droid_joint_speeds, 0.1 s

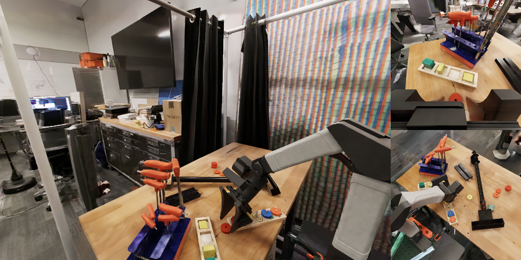R joints -8 88 50 -33 -53 -69, 306 68 29, 31 76 -57, 93 -36 3, 56. Camera 62 454 470, 69 -68 -24, -71 -71 -2

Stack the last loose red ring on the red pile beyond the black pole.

[0.01, -0.01, -0.01, 0.01, 0.00, 0.00, 0.24]
